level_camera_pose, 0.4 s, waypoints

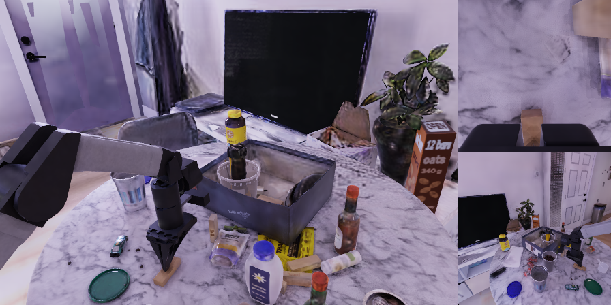R -175 536 501, 2 100 -6, 89 -5 -45, 0. Camera 563, -3 46 89, 100 6 0
R456634375502600494589495455000

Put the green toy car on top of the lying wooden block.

R453625378504600504593498463047
